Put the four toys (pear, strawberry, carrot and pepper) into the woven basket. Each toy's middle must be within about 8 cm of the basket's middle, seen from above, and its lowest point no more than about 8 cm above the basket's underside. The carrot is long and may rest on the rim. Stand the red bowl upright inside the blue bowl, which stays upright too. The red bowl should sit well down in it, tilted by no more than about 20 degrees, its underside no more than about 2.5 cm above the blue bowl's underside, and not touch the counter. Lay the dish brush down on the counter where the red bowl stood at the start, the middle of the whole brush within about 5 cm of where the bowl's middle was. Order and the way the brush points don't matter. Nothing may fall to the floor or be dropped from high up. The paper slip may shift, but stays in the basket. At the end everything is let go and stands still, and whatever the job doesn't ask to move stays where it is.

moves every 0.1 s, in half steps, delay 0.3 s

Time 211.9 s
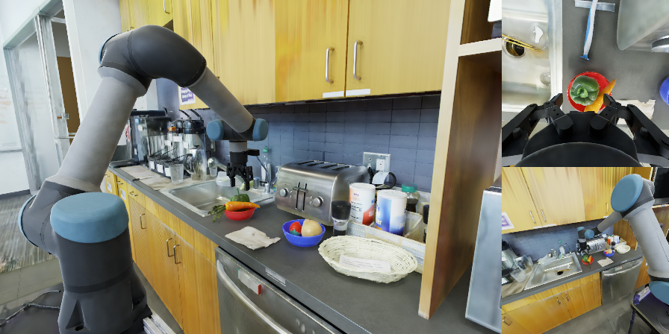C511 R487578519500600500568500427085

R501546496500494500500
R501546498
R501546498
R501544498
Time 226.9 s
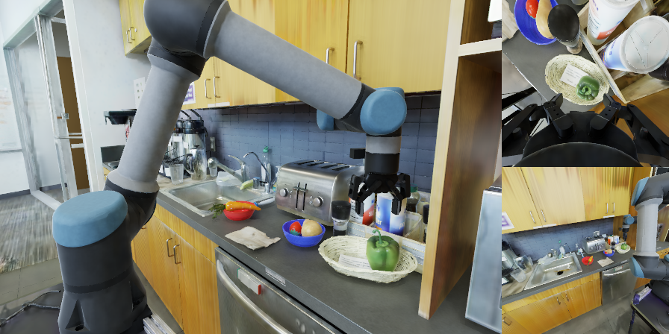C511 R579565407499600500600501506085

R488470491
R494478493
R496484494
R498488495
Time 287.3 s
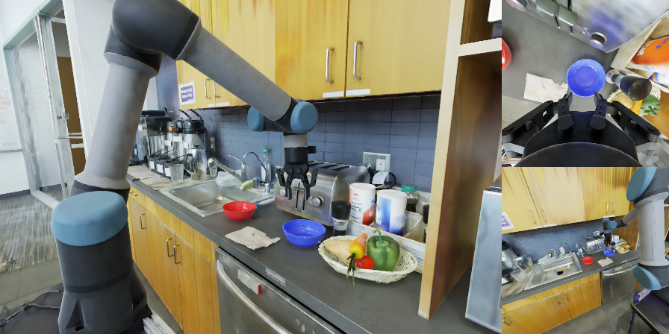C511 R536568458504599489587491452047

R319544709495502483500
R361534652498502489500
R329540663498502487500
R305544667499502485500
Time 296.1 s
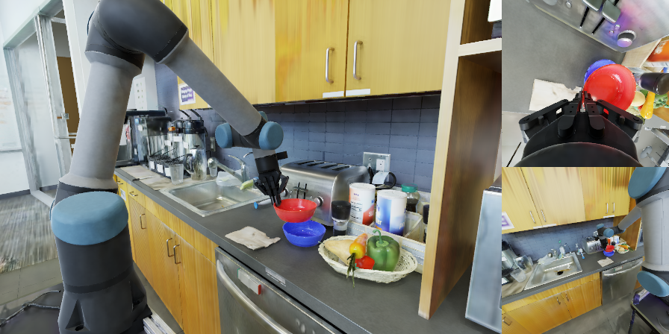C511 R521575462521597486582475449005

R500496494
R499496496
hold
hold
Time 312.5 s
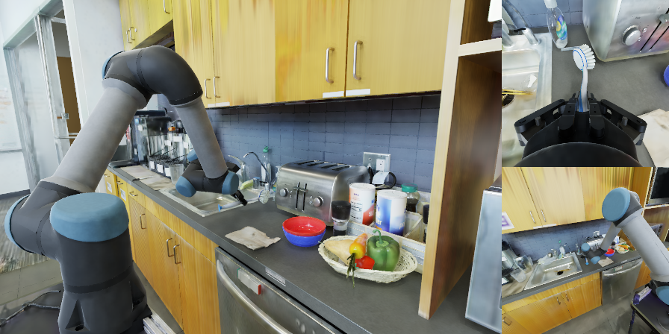C511 R490592517557577530546500411015

R494500493
hold
hold
hold
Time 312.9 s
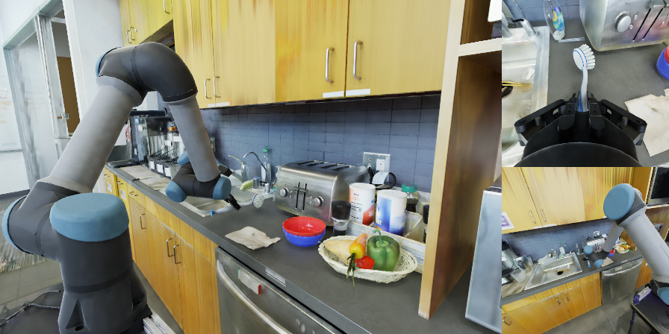C511 R484593511557577530546500411015

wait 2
R502512501
R502522501
R502528501
R500534500
R500534500
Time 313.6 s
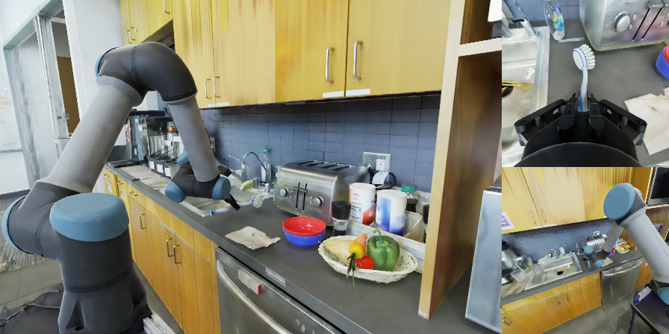C511 R484593510557576530546500411015

R500532500
R500526500497500501521
R500520500497500501521
R500514500497500501521
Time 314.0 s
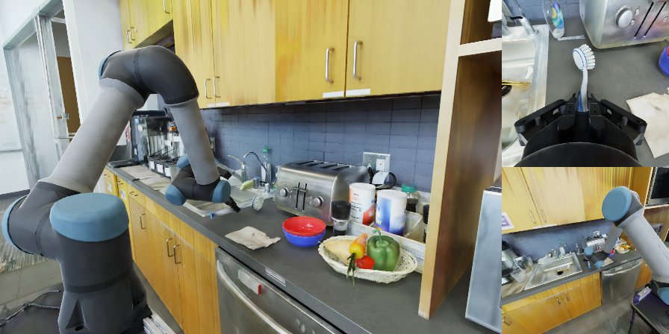C511 R484596510557576530546500411015

R500510500497500501521
R500510500497500501517
R500510500
R500508500
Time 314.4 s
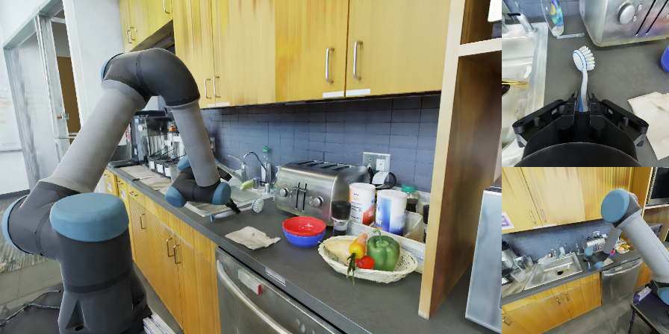C511 R484597510557576530546500411027

R500504500
hold
hold
hold
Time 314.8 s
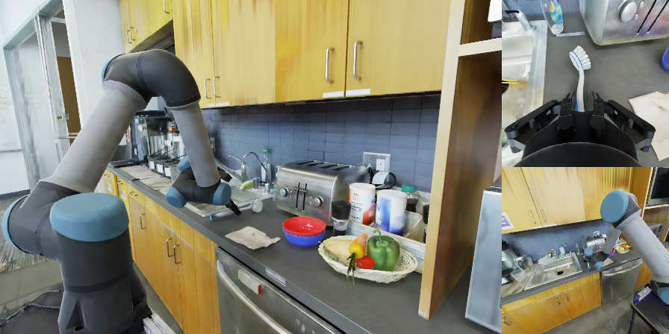C511 R484598511557577529546500411036

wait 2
R493490495
R488480493
R483472489
R481464489
R483458489503500499505
R484454492503500499505
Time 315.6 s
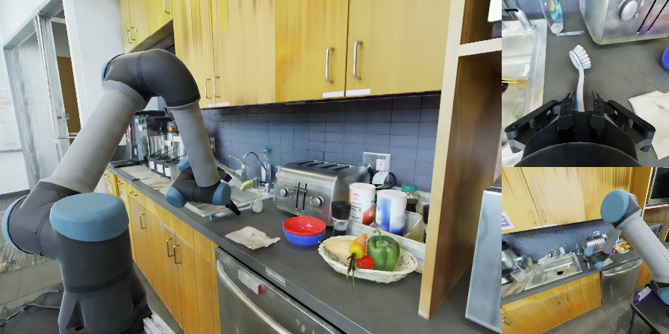C511 R483598510557577529546499411036

R488450493503500499513
R489448494500500500513
R491448495500500500516
R493448495500500500515
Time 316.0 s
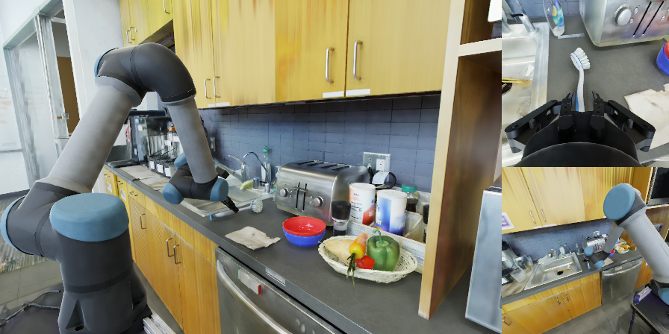C511 R481594509557577529546500411038

R495448496500500500516
R495448496500500500514
R495448496500500500516
R495448496500500500514
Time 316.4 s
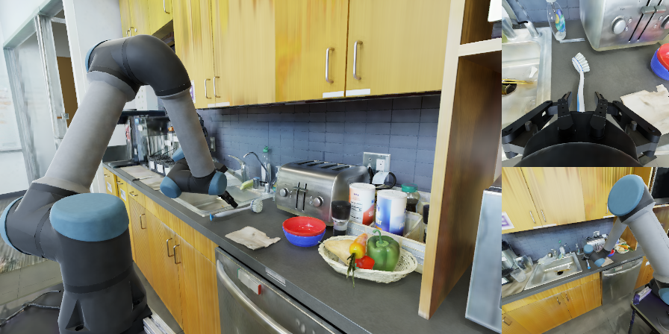C511 R480589509557577529546500411051

R496458499500500500509
R496470499500500500507
R498480499
R500486500
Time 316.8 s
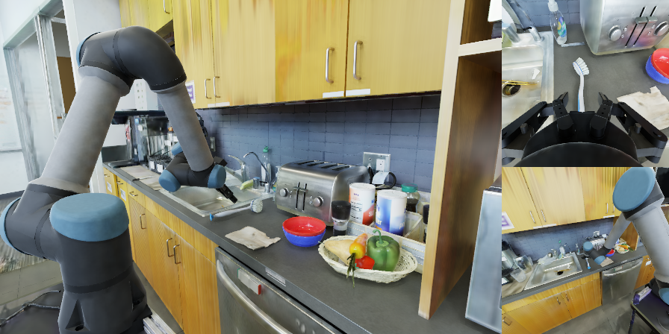C511 R480583508557577529546500411065

R500490500
R500492500
R500496500
hold
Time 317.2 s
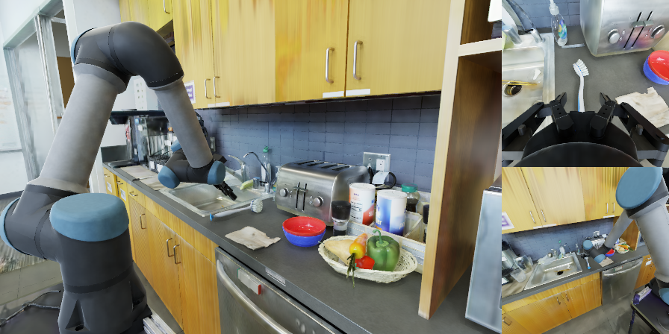C511 R479581508557577529546499411070

hold
hold
hold
hold
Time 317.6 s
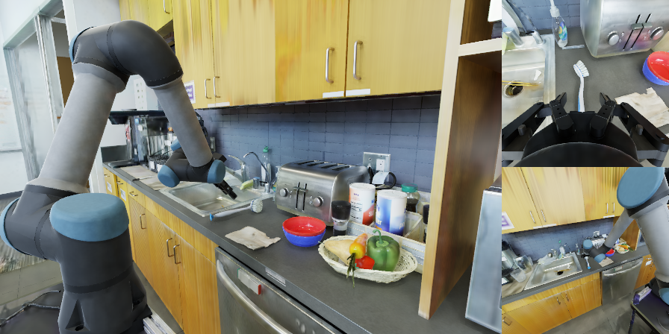C511 R479580508557577529546500411070

hold
hold
hold
hold
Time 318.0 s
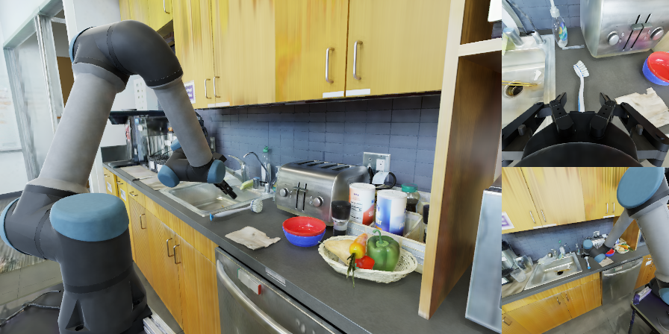C511 R479580508557577529546500411070

hold
hold
hold
hold
